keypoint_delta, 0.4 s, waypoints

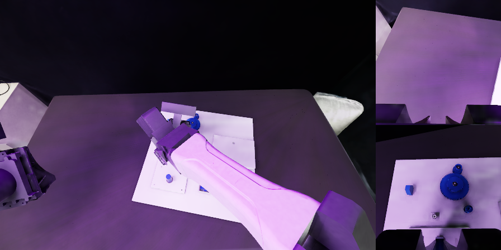R -33 505 232, 9 76 64, 98 3 -17, 10. L -323 373 79, -15 75 64, 97 0 23, 24. Camera 554, 0 85 52, 100 0 0

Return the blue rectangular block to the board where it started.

R500482498508497503489497507 L500500500504500501496500499
